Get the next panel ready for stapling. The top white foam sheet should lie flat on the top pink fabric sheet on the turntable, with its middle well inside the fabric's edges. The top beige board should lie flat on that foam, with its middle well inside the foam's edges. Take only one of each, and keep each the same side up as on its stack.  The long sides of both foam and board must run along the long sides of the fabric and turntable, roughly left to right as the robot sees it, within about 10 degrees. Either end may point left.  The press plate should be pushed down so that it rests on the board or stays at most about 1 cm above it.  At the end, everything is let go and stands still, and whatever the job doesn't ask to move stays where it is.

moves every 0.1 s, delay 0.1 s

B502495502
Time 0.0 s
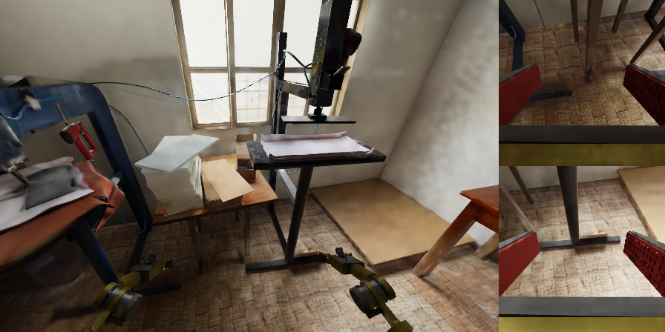C530 R600699381499567574600498503085e609643239 L391705375498569572600501502084e389643235 E500530

R502502499 L501503498 B504491501
R502502499 L501503498 B506487501
L500502499 B508484501
B508483501
L500502499 B509483502
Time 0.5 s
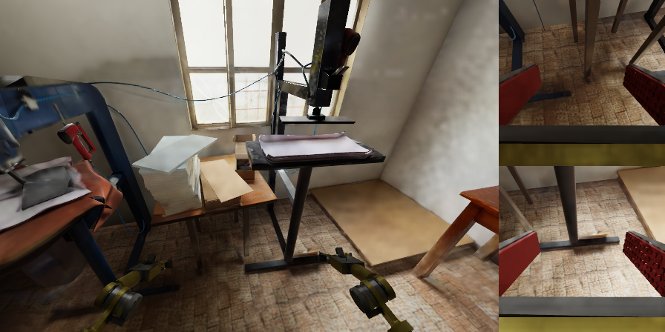C530 R599704384500567575600498502084e606648242 L390710380499569573600501501084e387648239 E500530

B508483501
B508483501
B508483501
B508483501
B509483501
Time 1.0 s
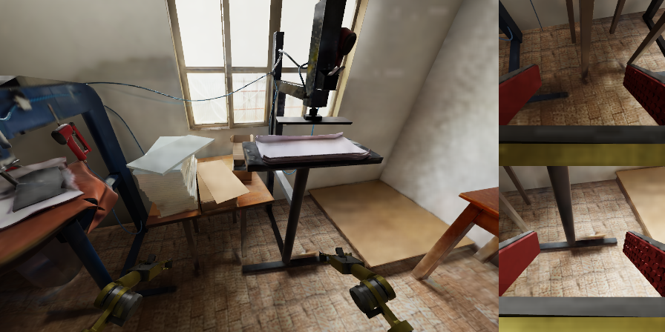C530 R601701384499567575600498503084e610646243 L392708377498569572600501502084e391646237 E500530

B509483502
B509483502
B508483501
B508483501
B508483501
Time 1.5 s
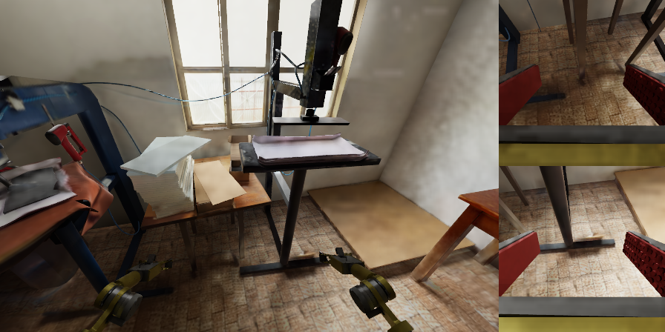C531 R605706383499567575600498503084e615651241 L397712375498569572600501502084e396651235 E500530

B508483501
B508483501
B508483501
B508483501
B508483501
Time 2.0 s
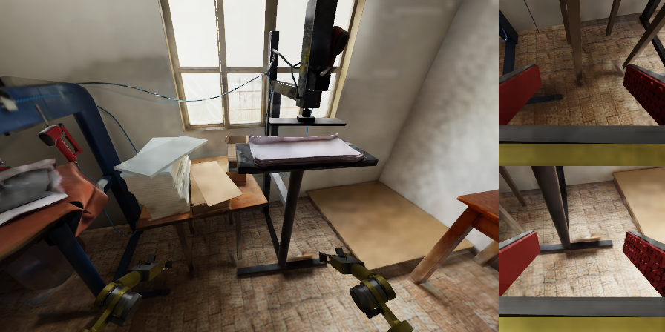C530 R603703380499567575600498502084e611648238 L394710375498569572600501501084e391648235 E500530

B508483502
B508483501
B509483501
B509483501
B509483501
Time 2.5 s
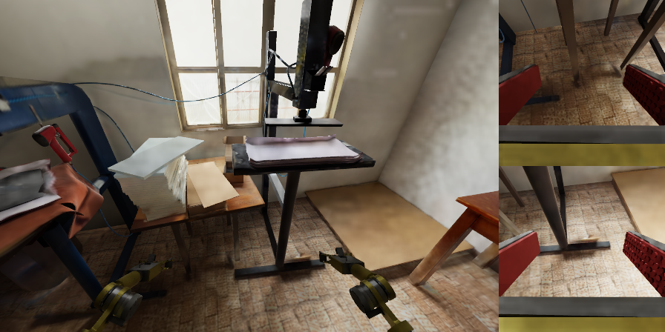C531 R599707383499567575600498503084e608652242 L390714376498569572600501502084e389652236 E500530

B508483502
B508483501
B508483501
B508483501
B508483501
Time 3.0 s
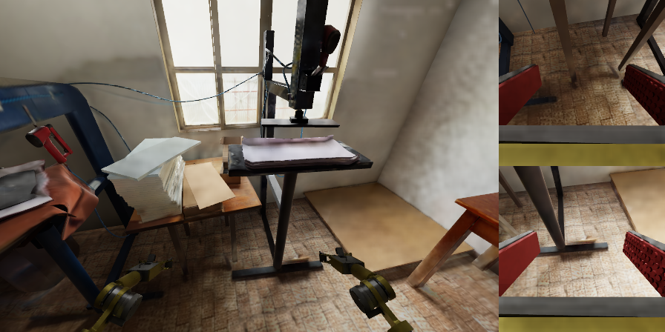C530 R604705387498567574600498505084e615650245 L395712377497569572600501503084e396650237 E500530

B508483502
B508483502
B508483501
B508483501
B508483501
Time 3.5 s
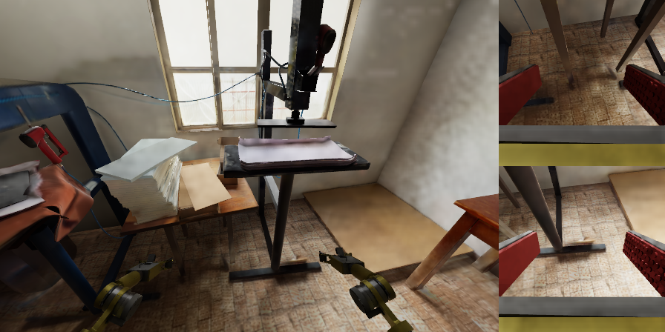C530 R601706383499567575600498503084e609650241 L392712377498569572600501502084e390650236 E500530

B509483501
B509483501
B509483501
B508483501
B508483501
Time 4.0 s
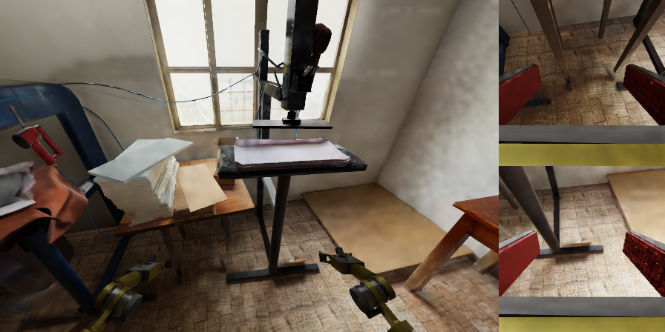C530 R606706379499567575600498503084e615651237 L397713373498569572600501501084e395651233 E500530

B508483502
B508483502
B508483501
B508483501
B508483501
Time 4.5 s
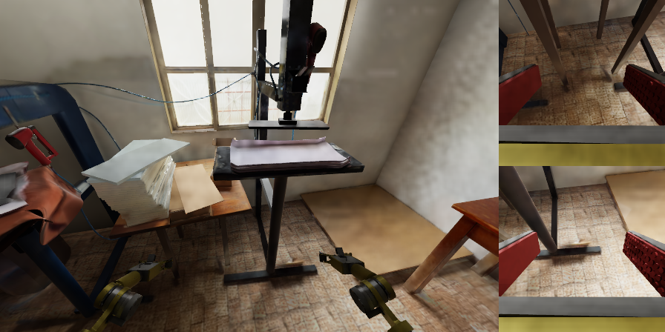C530 R600700381499567575600498503084e609644239 L392706375498569572600501502084e390644235 E500530

B508483501
B508483501
B508483501
B508483501
B509483501
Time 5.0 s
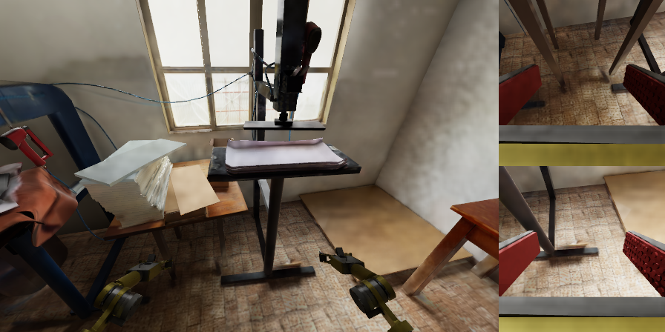C530 R602704382500567575600498502084e610648240 L393710378499569572600501501084e390648237 E500530

B509483501
B509483501
B508483501
B508483502
B508483502
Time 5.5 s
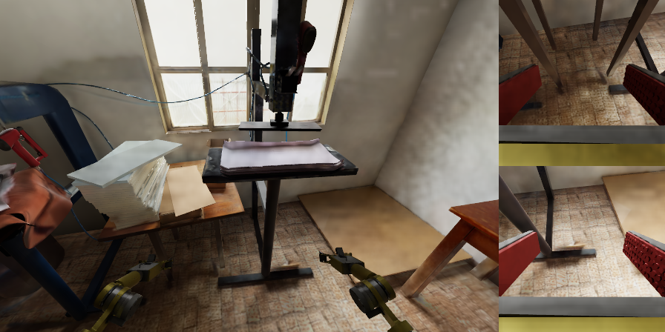C531 R602705380499567575600498503084e610650239 L393712375498569572600501501084e391650235 E500530

B508483501
B508483501
B508483501
B508483501
B508483501
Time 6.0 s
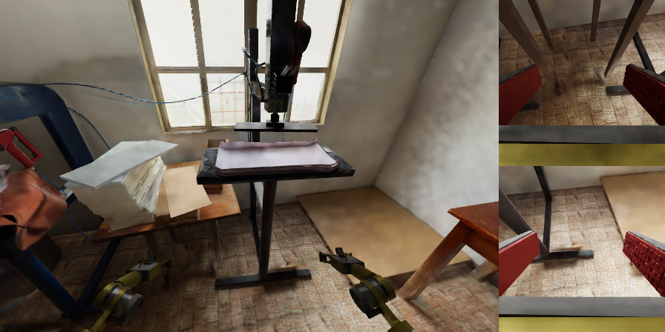C530 R602702384499567575600498503084e611647242 L393709378498569572600501501084e391647238 E500530

B508483501
B508483501
B509483501
B509483501
B509483502
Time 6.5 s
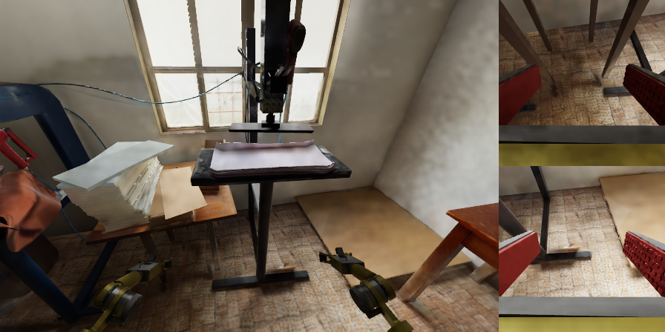C530 R601703382499567575600498503084e610648241 L393710376498569572600501502084e391648236 E500530

B508483502
B508483501
B508483501
B508483501
B508483501
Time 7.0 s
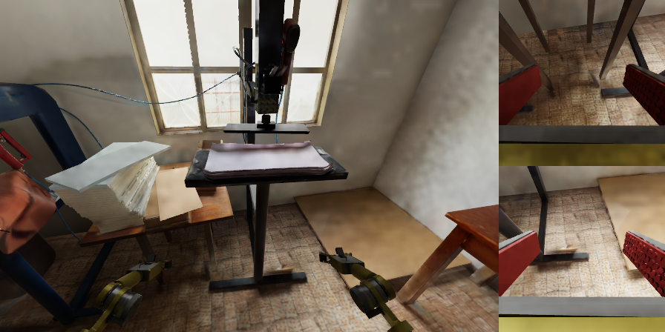C530 R601703380499567575600498502084e609648239 L393710376499569572600501501084e390648236 E500530

B508483501
B508483501
B508483501
B508483501
B508483501
